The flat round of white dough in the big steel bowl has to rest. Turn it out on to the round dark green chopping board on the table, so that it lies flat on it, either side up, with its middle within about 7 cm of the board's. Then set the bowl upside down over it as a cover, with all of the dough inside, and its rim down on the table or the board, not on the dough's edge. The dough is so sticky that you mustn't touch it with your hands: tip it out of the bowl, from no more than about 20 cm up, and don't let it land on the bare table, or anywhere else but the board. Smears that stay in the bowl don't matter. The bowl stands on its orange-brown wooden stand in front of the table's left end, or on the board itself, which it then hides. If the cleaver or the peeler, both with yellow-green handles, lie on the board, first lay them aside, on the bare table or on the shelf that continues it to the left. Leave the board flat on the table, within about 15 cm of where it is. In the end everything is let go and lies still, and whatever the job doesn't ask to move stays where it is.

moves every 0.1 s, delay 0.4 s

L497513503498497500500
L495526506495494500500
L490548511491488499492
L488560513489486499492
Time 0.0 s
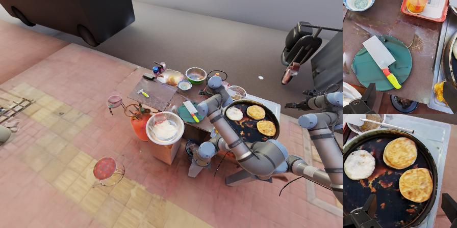C555 R728699400509588546598501479087 L577703434512589544598497479087

L486571515487483498487
L486571515486483499495
L485573516486482499490
L485573516486483499495
L486573516487483498489
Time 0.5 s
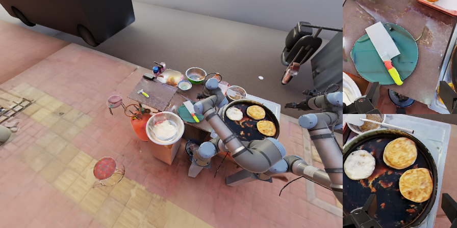C555 R728699400509588546598501479087 L574720438507593536600495494079

L486572516487483498494
L487568514487483499490
L487563513488485499495
L491547510491489500494
L493533508494492500500
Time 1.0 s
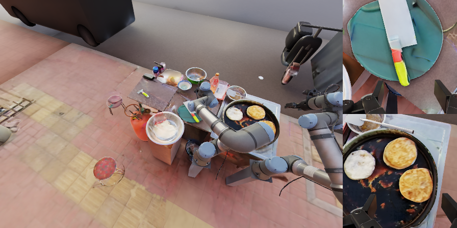C555 R728699400509588546598501479087 L567753446501599516597495523066

L497515505497496500500
L498506502
hold
hold
hold
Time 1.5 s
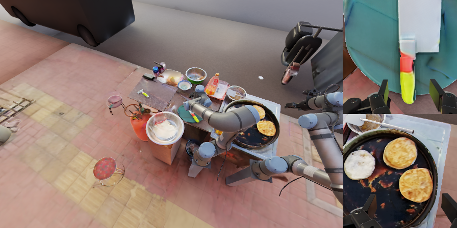C555 R728699400509588546598501479087 L563776451500600500591500542058

hold
L500513501
L500526502
L500541501500499500500
L500544501
L501537501500498500500
L501527501
L501519500
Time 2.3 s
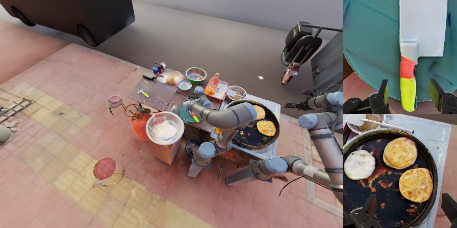C555 R728699400509588546598501479087 L563783451500600500591500543058

L500519499
L500512499499500500460
L501506499499500500460
L501501499500500500460
L500501500500500500460
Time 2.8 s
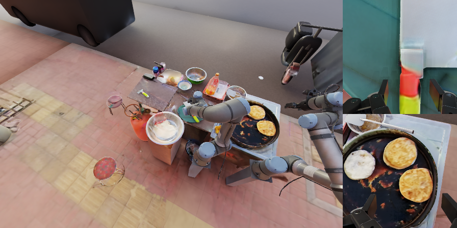C555 R728699400509588546598501479087 L563796452500600500590500544058

L500501500500500500465
L500501500500500500465
L500501500500500500465
hold
hold
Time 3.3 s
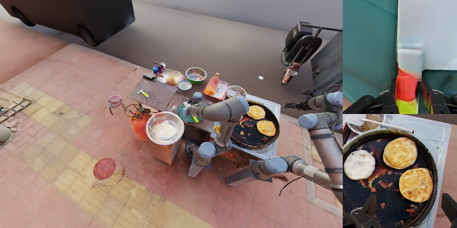C555 R728699400509588546598501479087 L563798452500600500590500544035

hold
L500486499
L500472499
L492450504
L485441508
L464451518500508500490
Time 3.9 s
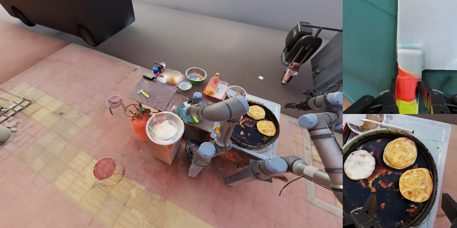C555 R728699400509588546598501479087 L563798452500600500590500544035

L449468525500515500490
L435488530500519500490
L434495530500518500490
L434501530500517500490
L434501531500517500490
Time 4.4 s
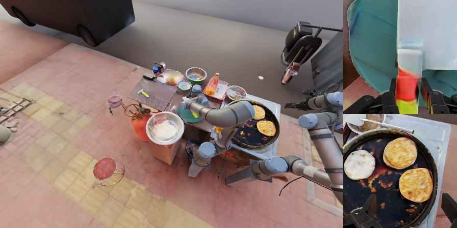C555 R728699400509588546598501479087 L555778456500600500592500539035

L434501531500516500490
L434501531500517500490
L434501531500517500490
L434501531500517500490
L434501531500516499490
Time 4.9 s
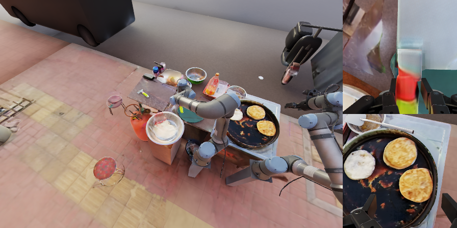C555 R728699400509588546598501479087 L525777471500600500599500512035

L434501530500516499490
L433501530500517500490
L434502530500517500490
L438515529500517500490
L442527527500516500490
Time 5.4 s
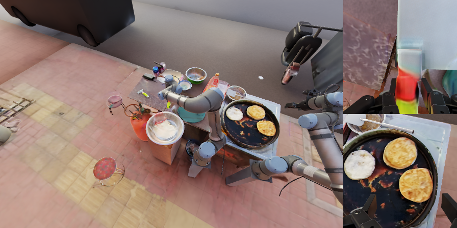C555 R728699400509588546598501479087 L496777486500600500599500485035

L462544517500510500490
L478549509500504500490
L494543502
L497532501
L500521500
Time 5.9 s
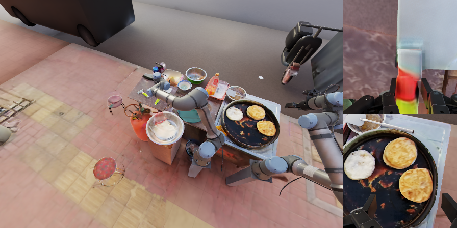C555 R728699400509588546598501479087 L468783500500600500592500460035

L500519500
L500511500500500500523
L500505500500500500523
L500501499500500500523
L500501499500500500518
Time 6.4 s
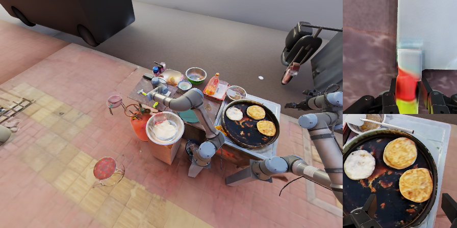C555 R728699400509588546598501479087 L465799502500600500591500459035

L500501500500500500506
hold
hold
hold
hold
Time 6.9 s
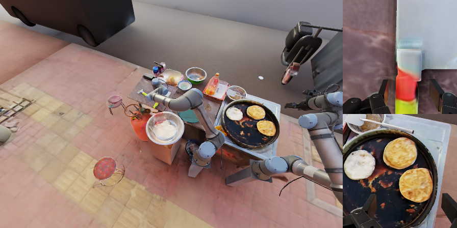C555 R728699400509588546598501479087 L465801502500600500591500459057

hold
L500486500
L500471500
L501448495
L502437490
L504443479497507497500
L505456473494513494500
L507472463489522489500
L509478457486526487500
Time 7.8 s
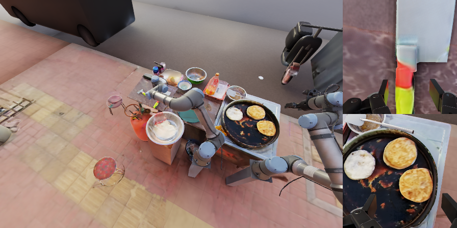C555 R728699400509588546598501479087 L465787500501600500591499459057

L510488449485529485500
L511494444485529485500
L511497444485528486500
L511495446486527487500
L509496456488522489500
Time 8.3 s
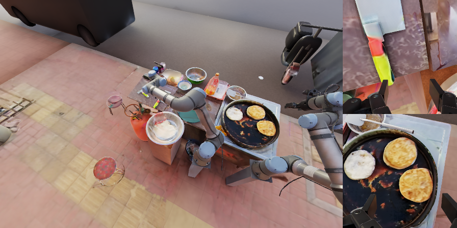C555 R728699400509588546598501479087 L468773483513597480571476434057

L508496462490518490500
L505497474493512493500
L504498481495509495500
L502498491498504498500
L501498496
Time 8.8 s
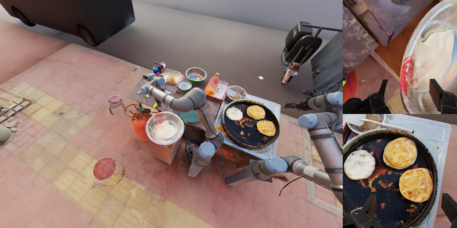C555 R728699400509588546598501479087 L472772462518587455538452421057

L501498499
hold
hold
L500514499
L500530498501501501500
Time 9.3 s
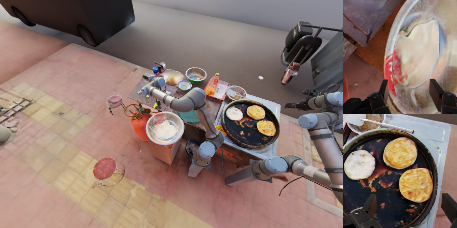C555 R728699400509588546598501479087 L473772456518583448527445421057

L502545494
L503549490
L504547486
L505543485
L505534486
L504528487
L503521489
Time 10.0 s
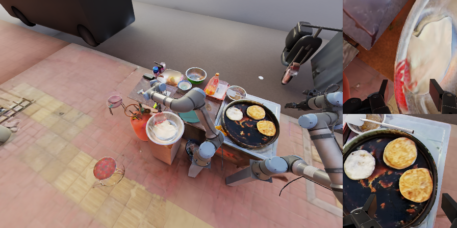C555 R728699400509588546598501479087 L474787453517584449527446420057

L504519489
L503511493500500500460
L501506496500500500460
L499500499500500500460
L499500500500500500460
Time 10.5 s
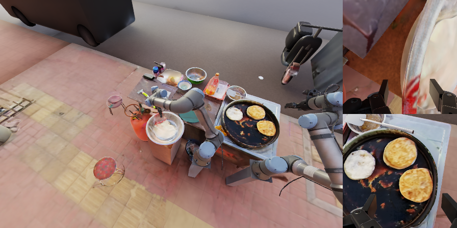C555 R728699400509588546598501479087 L475800448517584449527446420057

L499500500500500500473
L499500500500500500482
L500500500500500500483
L500500500500500500483
hold
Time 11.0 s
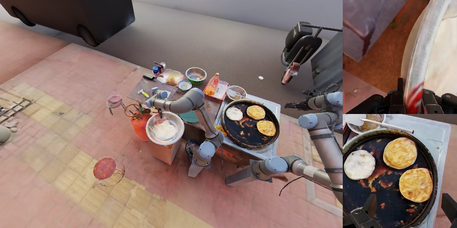C555 R728699400509588546598501479087 L476802446517584449526446420017

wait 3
L500493500
L500485500
L500478500
L500476500
L500467500
L500459500501500501481
L500448502502500501479
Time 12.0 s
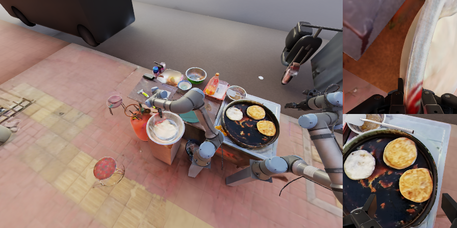C555 R728699400509588546598501479087 L476800446517584449526446420017

L501444504503500501476
L504441512504499501476
L507442517504499502476
L512444532507497503490
L515446541510496505490
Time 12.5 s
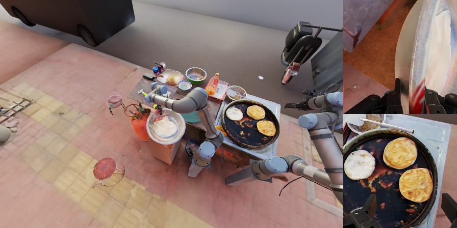C555 R728699400509588546598501479087 L476781447517585450527448419024

L520452553513494506490
L522456557512494506490
L524461561512494506490
L524462562512495505490
L524468562512495506490
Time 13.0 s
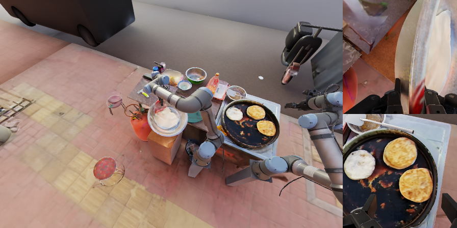C555 R728699400509588546598501479087 L481759460515591460533458415024

L523470564513494506490
L525474565515494509490
L525475567517494511490
L525477568518494512490
L525477568519493512490
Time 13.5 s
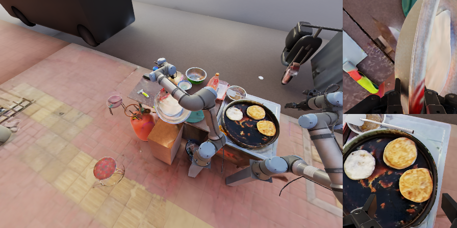C555 R728699400509588546598501479087 L492742487509598480543478413024

L524479565518494511490
L523483561517494511490
L517488546512496508490
L513490535510497507478
L506495517504499503480
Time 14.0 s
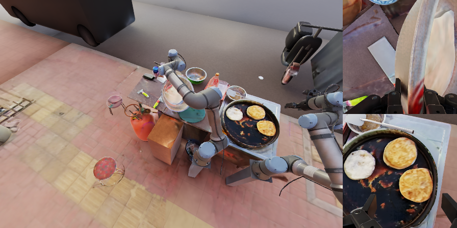C555 R728699400509588546598501479087 L504732517494599508553510416023

L503496508502499502481
L500499500500500500482
L500499500500500500482
L500498500501500500483
L500496500
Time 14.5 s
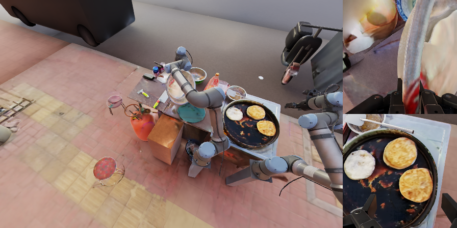C555 R728699400509588546598501479087 L511727534483596523556529422018

hold
L500498500
hold
hold
hold
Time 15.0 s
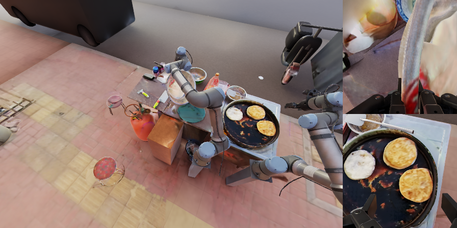C555 R728699400509588546598501479087 L511727534483596523556529422016

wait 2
L507494490503500503490
L514488480507500505490
L524479466512500509490
L528474461515501511490
L530473459516501513490
L527475462516500513490
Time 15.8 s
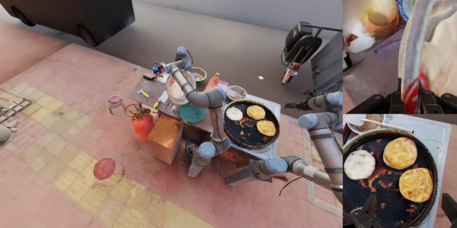C555 R728699400509588546598501479087 L512726532481595526555532423016

L524478468517500514490
L522480470518500514490
L520483474519500514490
L519485475518500514490
L522489472517500513490
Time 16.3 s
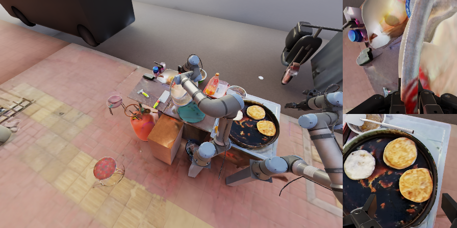C555 R728699400509588546598501479087 L524715515466581548547559434016

L526491467516500513490
L532495460516500512490
L535496456515500512490
L534498456515500512490
L532499458515500512490
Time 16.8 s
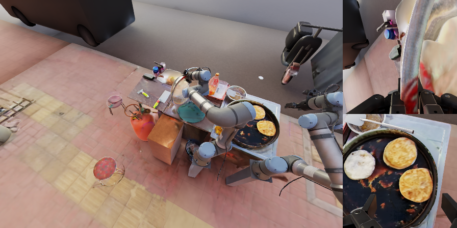C555 R728699400509588546598501479087 L533708502452555568532583455016

L527503465516500512490
L524504470516500512490
L518508478515500511490
L514509482514500511490
L518514477514500511490
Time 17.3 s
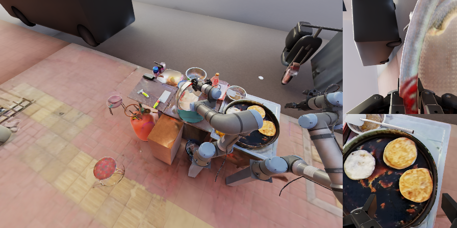C555 R728699400509588546598501479087 L548706480444523579514597481017

L524519469515500512490
L530524462515500512490
L531526462515500512490
L526524468512500510490
L520520475509500508490
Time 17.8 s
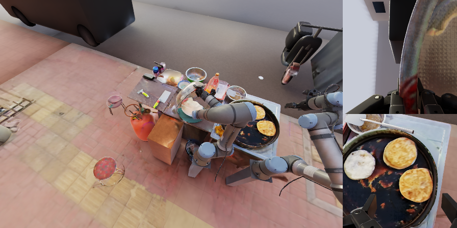C555 R728699400509588546598501479087 L556710468442492581496600507017

L510512487504500504490
L505506495
L500502500
L501502501
hold
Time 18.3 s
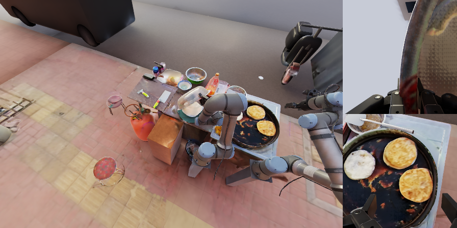C555 R728699400509588546598501479087 L566718455445470578483595525017

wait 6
L494500507
L488500513
L484501518
L485502517
L486504516
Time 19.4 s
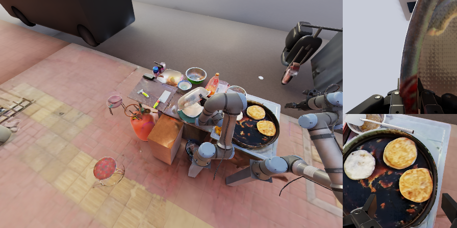C555 R728699400509588546598501479087 L567719455445470578482595525017

L486504514
L491503509
L496501504
hold
hold
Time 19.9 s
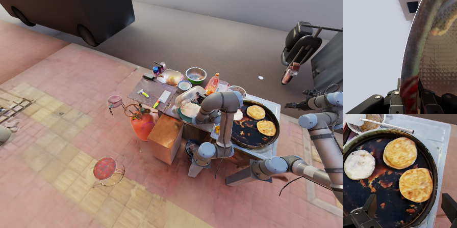C555 R728699400509588546598501479087 L560720462445470578482595525017

hold
L499508500500499500490
L499516501
L504520494499499499514
L509518488497500498500
L513517483496500497515
L512518484495500496510
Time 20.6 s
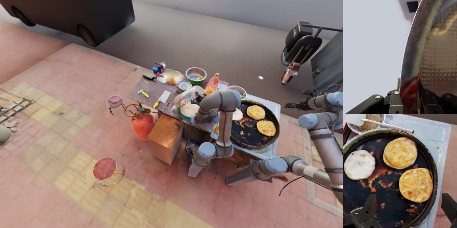C555 R728699400509588546598501479087 L559722464445470577482595525017

L513519483492500494507
L514520482488500491506
L516522479485500488513
L517523477483500487507
L518525475482500486513
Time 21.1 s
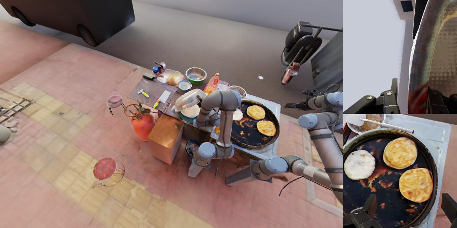C555 R728699400509588546598501479087 L563730458443476579486597519032

L518526476481500486506
L517526477482500485509
L515526478481500485500
L515527478482500485500
L516528478482500486500
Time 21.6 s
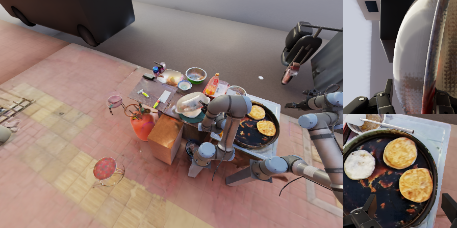C555 R728699400509588546598501479087 L570741449442508581504600493048

L516529480486500489492
L514527481488499491492
L512529483491500493482
L512529484492500494490
L511529486495500496473
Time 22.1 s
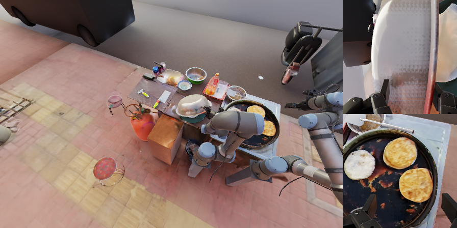C555 R728699400509588546598501479087 L577754439447544573525590464055

L510528487497500498482
L507527488499500499465
L507528489499500499475
L504530492500500500481
L502534495500500501492
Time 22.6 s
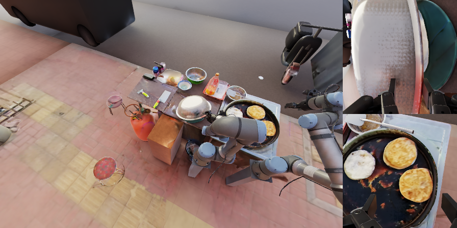C555 R728699400509588546598501479087 L583767431452557566534582453032

L499536498500500501492
L499536500500500501492
L498531500
L499528500
L499524500
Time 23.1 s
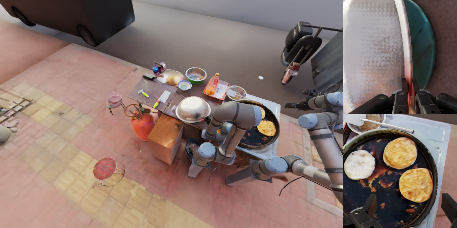C555 R728699400509588546598501479087 L585782428452557566534582453008

L500524500
L500515499
L500506499
hold
hold
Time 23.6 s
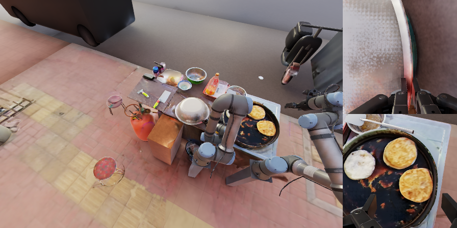C555 R728699400509588546598501479087 L584794428452557567533582454009

L499505499
L499509499
L501508498500499500514
L503502497
L504498495500500500510
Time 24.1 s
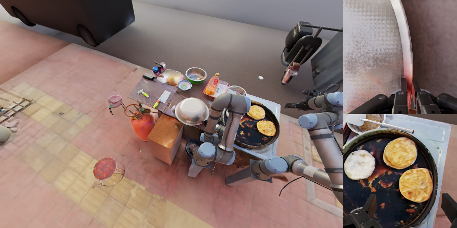C555 R728699400509588546598501479087 L584796428452557567533582454009

L503496495
L506494491
L509492488
L510484486500500500505
L508476488500500500505
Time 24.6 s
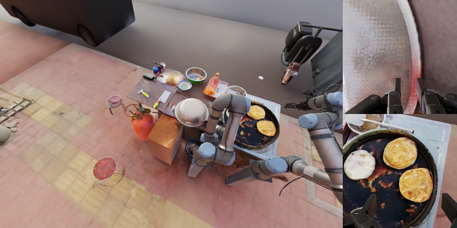C555 R728699400509588546598501479087 L585798427452557567533582454021

L507461490500500500511
L505451492499500500506
L502448498496500496531
L499460499494500495526
L498461503492500492524
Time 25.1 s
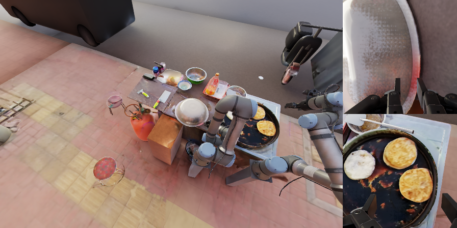C555 R728699400509588546598501479087 L589789422452557566533582453024

L499469500493500495512
L498456503491499492522
L497452503488500491522
L496449505490500491532
L497462503492500493520
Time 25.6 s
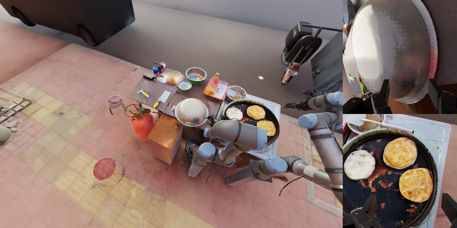C555 R728699400509588546598501479087 L589771421456565561538576447055

L499483501496500497510
L499492501
hold
hold
hold
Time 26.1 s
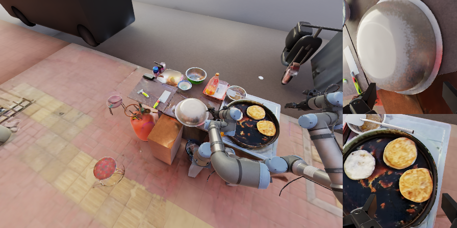C555 R728699400509588546598501479087 L588753423464578551546562437087

hold
hold
hold
hold
hold
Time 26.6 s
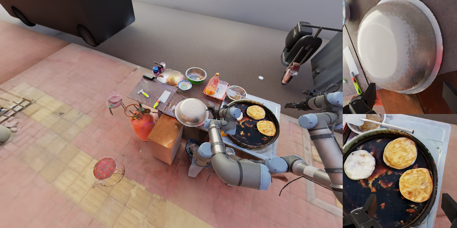C555 R728699400509588546598501479087 L588752423464579550546562436087

hold
hold
hold
hold
hold
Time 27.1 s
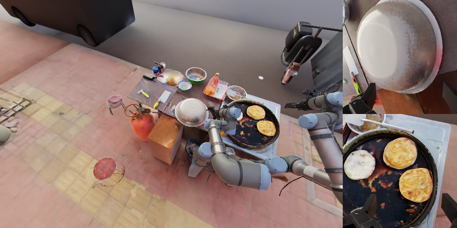C555 R728699400509588546598501479087 L588752423464579550546562436087

hold
